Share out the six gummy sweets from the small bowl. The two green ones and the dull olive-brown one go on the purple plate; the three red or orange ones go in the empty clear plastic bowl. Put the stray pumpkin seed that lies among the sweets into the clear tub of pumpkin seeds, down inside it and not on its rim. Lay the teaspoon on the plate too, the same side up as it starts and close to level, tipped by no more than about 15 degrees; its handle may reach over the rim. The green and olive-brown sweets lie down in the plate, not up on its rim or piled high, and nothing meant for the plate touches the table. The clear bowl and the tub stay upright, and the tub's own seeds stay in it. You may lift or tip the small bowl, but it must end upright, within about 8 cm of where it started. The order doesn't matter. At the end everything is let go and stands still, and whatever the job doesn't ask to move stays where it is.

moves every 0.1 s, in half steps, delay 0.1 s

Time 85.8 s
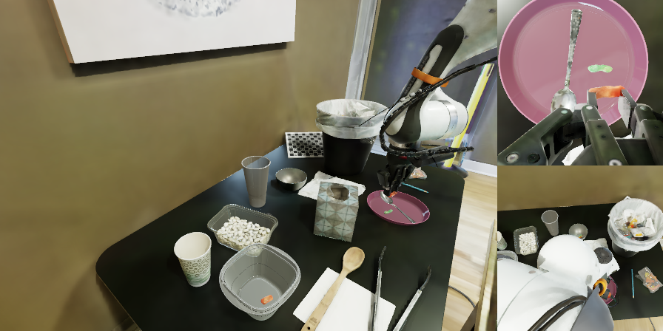C528 R618617425499600500407499462029e631458364

R500506504
R500506504
R500506504
R500506504
R500506504
R500506504
R500504504
R497502506
R497502508
R497500506
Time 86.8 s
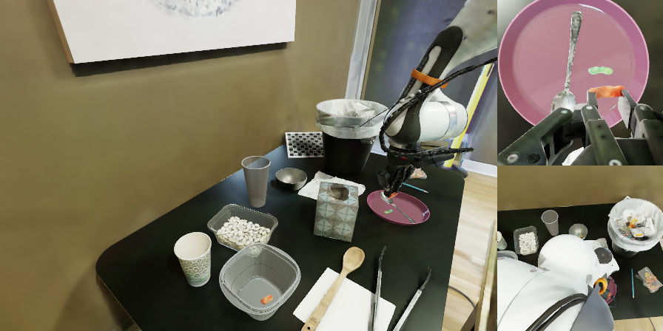C528 R618618425499600500407499462029e631458364

R498500504
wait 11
R500486498
R500472498
R489434491500492500490
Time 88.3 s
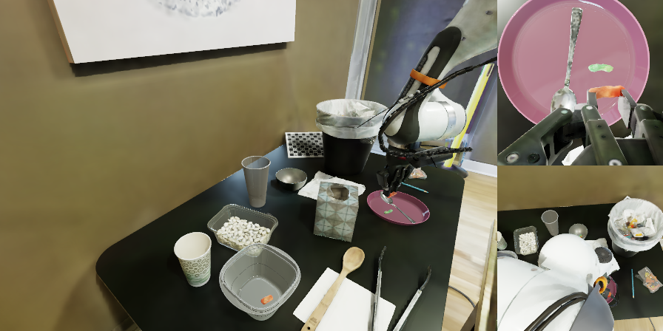C528 R618618426500600500408500462029e631457363

R482398484500486500490
R448368456498462502490
R423350428498444502490
R394366396498422502490
